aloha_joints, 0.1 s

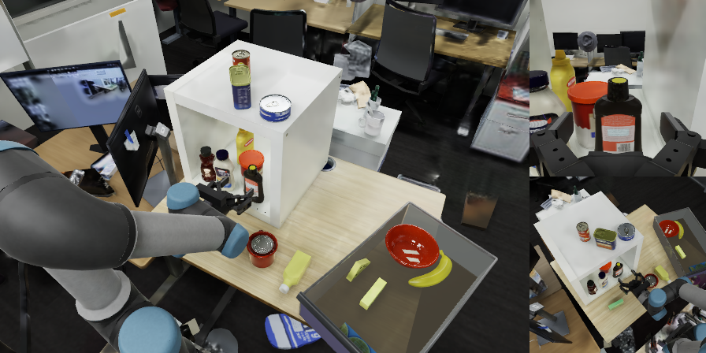R joints -190 -93 141 -39 84 -180, 491 75 179, 99 -7 -14, -7 -100 -1, 85. Camera -135 -339 975, 62 32 -71, 46 -89 0
[-3.318, -1.623, 2.455, -0.688, 1.464, -3.148, 1.00]

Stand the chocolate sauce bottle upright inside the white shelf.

[-3.322, -1.628, 2.456, -0.687, 1.461, -3.149, 1.00]
